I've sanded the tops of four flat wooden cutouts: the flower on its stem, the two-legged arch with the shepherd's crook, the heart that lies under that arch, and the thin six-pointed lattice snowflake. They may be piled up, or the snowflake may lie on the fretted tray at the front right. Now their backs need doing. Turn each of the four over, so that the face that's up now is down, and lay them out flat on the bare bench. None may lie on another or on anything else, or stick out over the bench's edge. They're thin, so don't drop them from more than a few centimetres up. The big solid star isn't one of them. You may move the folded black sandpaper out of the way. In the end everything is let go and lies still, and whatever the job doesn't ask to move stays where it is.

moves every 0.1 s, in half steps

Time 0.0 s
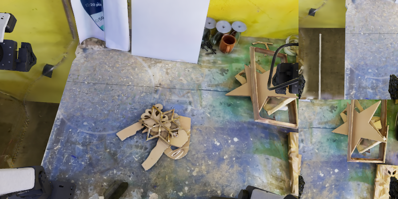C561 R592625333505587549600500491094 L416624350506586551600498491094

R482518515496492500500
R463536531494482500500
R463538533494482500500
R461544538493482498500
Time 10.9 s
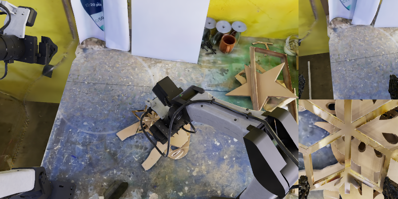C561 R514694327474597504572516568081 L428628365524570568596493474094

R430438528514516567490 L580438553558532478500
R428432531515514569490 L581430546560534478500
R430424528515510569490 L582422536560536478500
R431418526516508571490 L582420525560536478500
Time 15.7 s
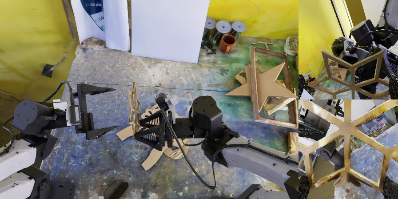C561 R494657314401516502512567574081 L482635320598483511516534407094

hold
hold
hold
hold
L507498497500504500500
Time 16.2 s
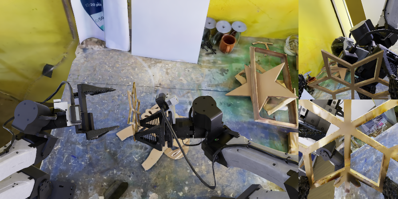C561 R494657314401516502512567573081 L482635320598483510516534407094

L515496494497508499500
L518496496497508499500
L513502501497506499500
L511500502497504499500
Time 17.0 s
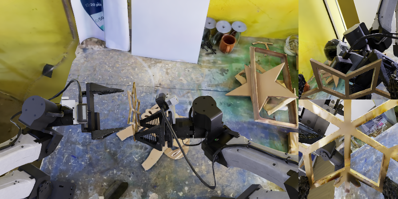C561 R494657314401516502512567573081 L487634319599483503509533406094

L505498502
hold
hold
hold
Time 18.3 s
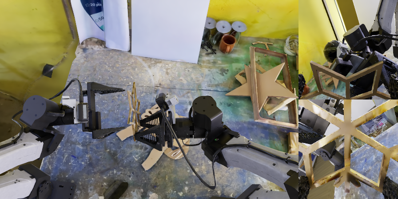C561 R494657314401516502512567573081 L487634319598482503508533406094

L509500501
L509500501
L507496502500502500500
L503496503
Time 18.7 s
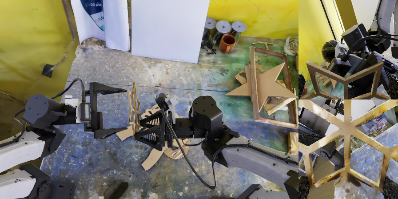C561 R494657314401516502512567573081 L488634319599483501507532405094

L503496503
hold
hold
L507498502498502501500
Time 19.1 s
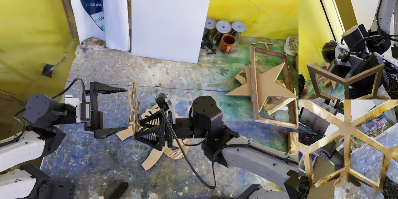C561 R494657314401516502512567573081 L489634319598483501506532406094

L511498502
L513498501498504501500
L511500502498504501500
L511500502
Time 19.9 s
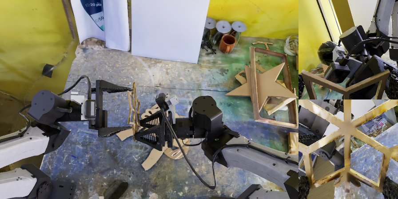C561 R494657314401516502512567573081 L492633319599483498503531405094

hold
hold
hold
L500500500500500500460
L500500500500500500460
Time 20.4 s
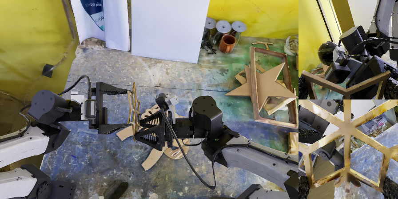C561 R494657314401516502512567573081 L492633319599483497503531405081

L500500500500500500460
L500500500500500500460
L500500500500500500460
hold
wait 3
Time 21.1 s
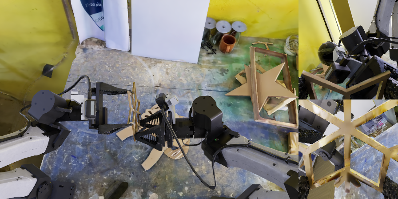C561 R494657314401516502512567573081 L492633319599483497503531405081

R500500500500500500514
R500500500500500500514
R500500500500500500513
hold
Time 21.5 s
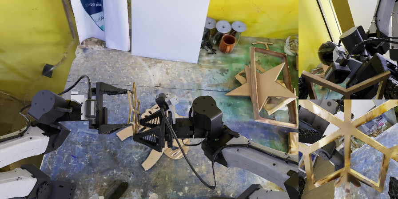C561 R494657314401516502512567573093 L492633319599483497503531405081

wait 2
R513498501501504502500 L503508520498490505490
R528496500503506503500 L505514543495482510490
R547494500504512505500 L514532565492474518490
R562500500506518504500 L517548585490464525490
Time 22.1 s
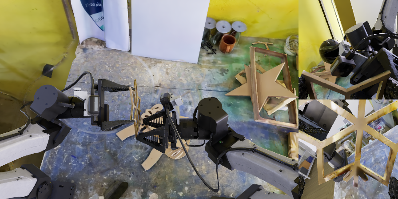C561 R497655313401514506514565575093 L493633323599487501505530405081

R553502499503514503500 L514554578488466526490
R539506501501510502500 L512566577488464532490
R526512501498508501500 L510572577490464536490
R519520499496506500500 L507562564492470531490
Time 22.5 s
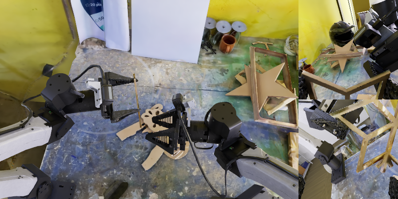C561 R502653314401511512516562576093 L496639332599498514514526404081

R521516499497506499500 L503572561494472536490
R522512502500506500500 L502580557494472541490
R520510503500506500500 L500588558495474549490
R516514503 L494594553494476553490
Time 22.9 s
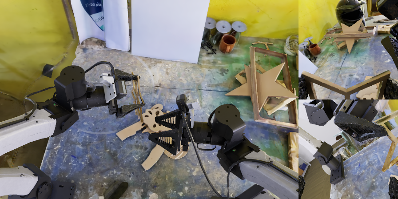C561 R505652313402510514517562577093 L497649341595518526521525405081

R511516500 L484598544496478557490
R509518501 L480600537496482559490
R508518499 L474598529497486561490
R508518499 L472594523498490563490
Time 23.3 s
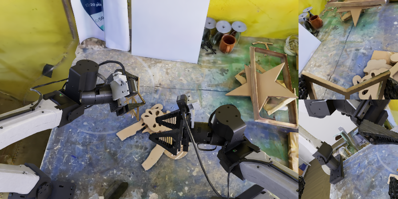C561 R505653314402511515518562576093 L496661347585542532522528406081

R506514500 L468586518498496563490
R504506500 L466582513498498563490
L460580508496502563490
L458580501494506564490
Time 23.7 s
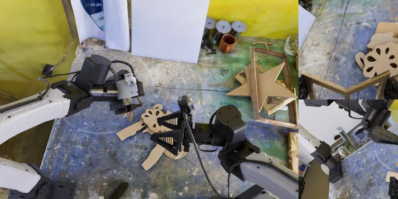C561 R506654314402511515519563576093 L494670350570563532515531406081

L452576497494508564490
L448572492493510562490
L444568487491514563490
L443564485491516561490
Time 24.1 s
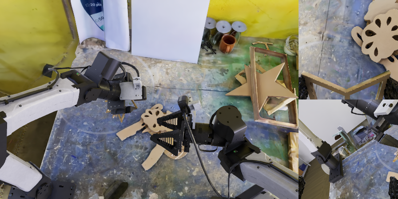C561 R506654314402511515518562576093 L490678351553580527503531405081

L441560484489518562490
L438556478487520562490
L436554477484522561490
L433552476483524562490
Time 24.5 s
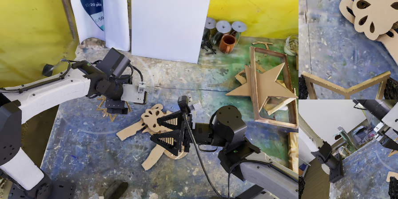C561 R506654313402511515518562576093 L485684352533592520488526404081

L430552477480524561490
L430552477478524562490
L444552487480518548490
L456550491482514537490
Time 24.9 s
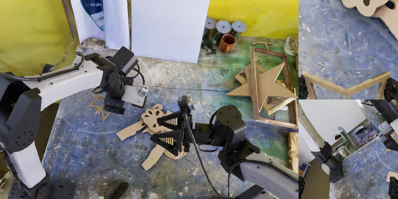C561 R506654313402511515518562576093 L481690353515598512476516404081

L466544494483508528490
L469536497485506523490
L473530495488504519490
L472526493489504517490
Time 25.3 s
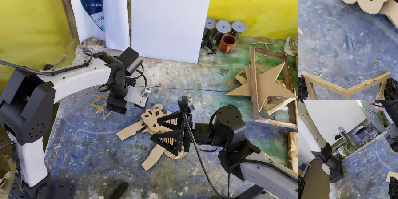C561 R506654313402511515518563576093 L481694354510599509473511404081

L470526494489504517490
L471526496489504517490
L471528496487502518490
L467526493487502518490
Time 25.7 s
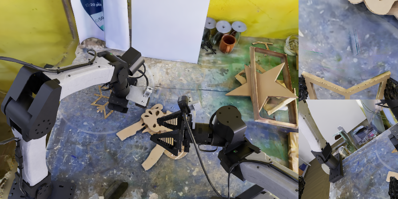C561 R506654313402511515518563576093 L482697356509599507473510404081

L466520489489502515490
L465516485490502514490
L466512483490502514490
L466512483490502514490
L466512483490502514490
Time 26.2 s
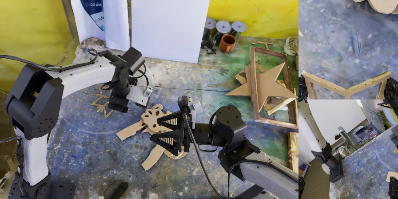C561 R506654313402511515518563576093 L482697357508599507473509404081

L466512483490502514490
L471512485492502512490
L478510487493502509490
L488508490494502507490
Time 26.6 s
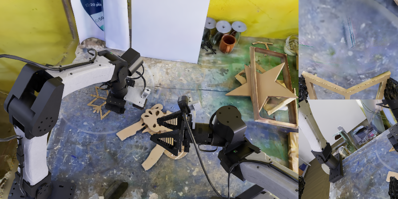C561 R506654313402511515518563576093 L479698356503600504472505404081

L493506492
L499504496
hold
hold
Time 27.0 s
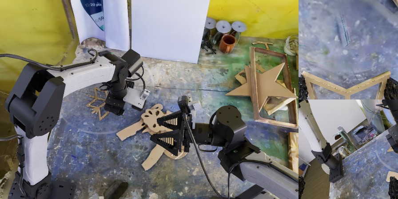C561 R506654313402511515518563576093 L478699354501600502472502404081

hold
R510498522499510496500 L503506501
R521498544500520494500 L503514501498500501490
R535494566500532487500 L503518501
R542486578501538485500 L503520501496500501490
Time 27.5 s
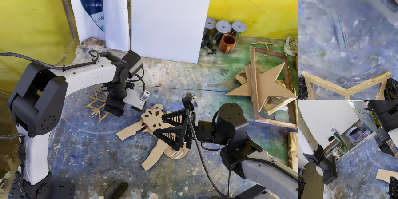C561 R510656319404515523528563572093 L477701354500600500471500404081

R533478567503532486500 L504510505
R541476564503534486500 L507506506
R552480564502536482500 L507504508
R546480555503532484500 L507502508
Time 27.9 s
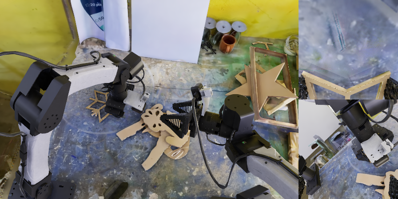C561 R516656329411522539544561566093 L477703353499600499471499404081

R554476554502534482500 L507500508
R560478552501534480500 L507500508
R555478544502530482500 L507500508
R562476541501532480500 L507500508503500497514
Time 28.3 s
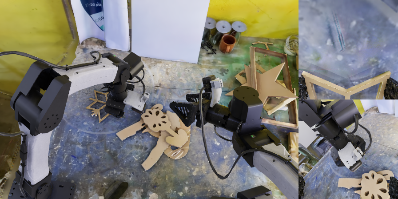C561 R525655336420530552559557557093 L477703353499600499471498404081

R570478538500534477500 L507500508503500497514
R561476533499530481500 L507500508501500497512
R567474526500530478500 L507474508508500493500
R576478521498532477500 L509448507514500491500
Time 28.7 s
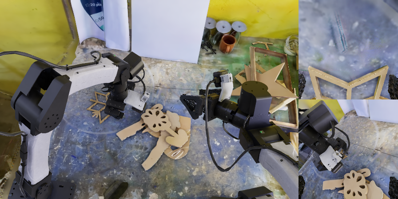C561 R535655341432538563572552546093 L477703354499600499471499404093

R566478516499528479500 L507444506514500491500
R573474511498530477500 L531434497515514488500
R579476505495530474500 L555432486513526489500
R570474504496526478500 L554442484510528492500
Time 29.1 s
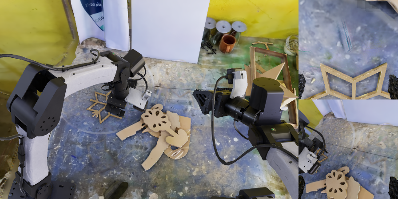C561 R546654344447547570583545533093 L481698354503600504466505406093

R575472495495528476500 L566444476508534493500
R579476488493528475500 L563452470505538496500
R570476487493526477500 L550460468502532499500
R573472479493526475500 L554470463500534500500
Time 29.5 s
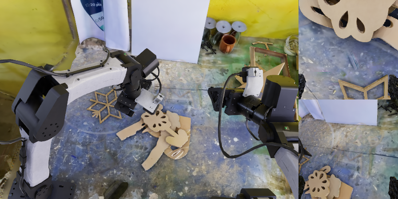C561 R557653344461555574591537519093 L492692352507599508451510414093

R578474469490528474500 L553482454497536503500
R572474471491524476500 L544490458496532506500
R573472462488526474500 L546496453496534506500
R572476454486526473500 L547498448494536507500
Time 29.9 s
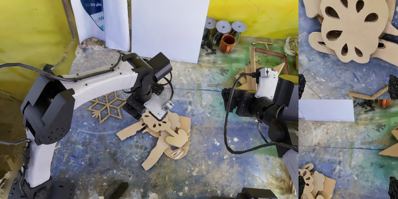C561 R567652341475562575595529508093 L500690348508599508438511422093

R566476454487522477500 L540498453494532507500
R566474443485524476500 L547498448494534507500
R568476436482524475500 L547500442494536507500
R560476437485522476500 L542500446494534507500
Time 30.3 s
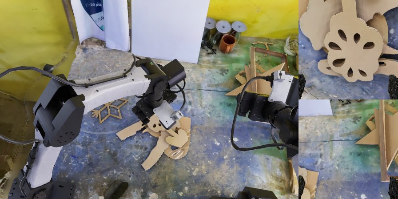C561 R578650334493570571598518492093 L510690342508599506424510435093

R559476429483522477500 L543502439494534507500
R554478422480520475500 L545502438494534507500
R552476423481520477500 L545504438496532506500
R533478441485514482500 L540506442495528504500
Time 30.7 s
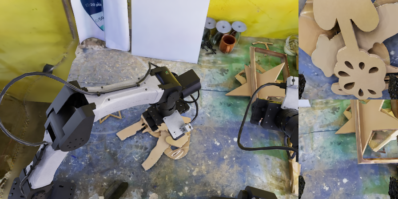C561 R587648325507576565598507481093 L519690335508600505415510449093

R517484460491508488500 L530508450495520504500
R506486476495504491500 L524508461495514504500
R504484483498502494500 L520508467495510504500
R503482486 L516506468495508504500
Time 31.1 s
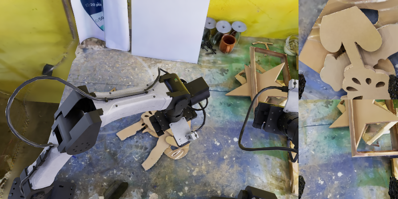C561 R588649323510578562598504479093 L524691331508600505411510455093

R502480489 L512506470495508504500
R503482490 L510504471495506504500
R502488493 L510506471495506504500
R500494496 L510506471497506503500
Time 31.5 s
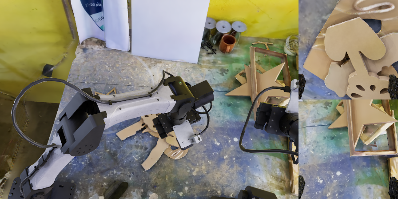C561 R588646321511577562598503479093 L527692329509600505410510457093

L509506473497506503500
L504504477497504503500
L500502483
L497502486
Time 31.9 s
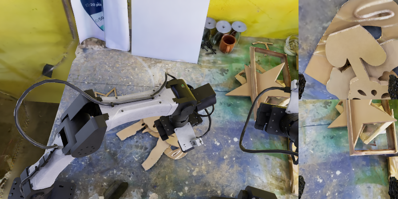C561 R588646321512578562598502479093 L528693327509600504410510459093

L497500486
L497500486
L497500486
L498500488
L497500493
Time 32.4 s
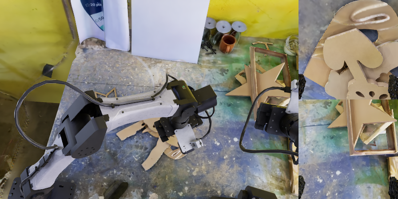C561 R588646321512578562598502479093 L527693326507600504409508459093

L499500496
hold
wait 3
L500510496496502501500
L500516489
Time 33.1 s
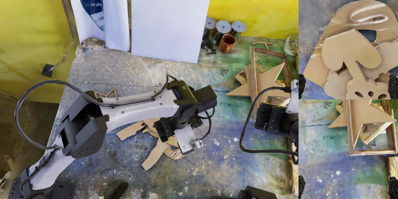C561 R588646321512578562598502479093 L527693326507600503409507459093

L500524487495504504500
L501528485496504506500
L500530487496504506500
L500526489495504504500
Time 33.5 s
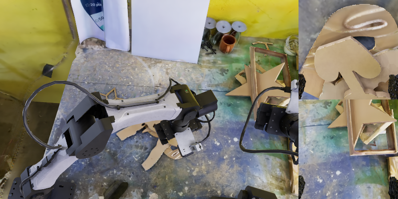C561 R588646321512578562598502479093 L527697324504600502408504460093

L502514495
L503506497
L503504497
L503504497
L503506497498502501500
L503506497
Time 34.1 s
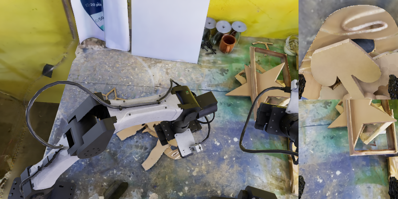C561 R588646321512578562598502479093 L527699324502600501408503460093

L503506497
L500504496
L501506497
L501510497498502501500
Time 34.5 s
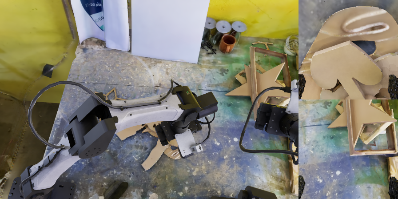C561 R588646321512578562598502479093 L527699324502600501408502461093

L501516497
L499518498497502503500
L502518499
L502516499
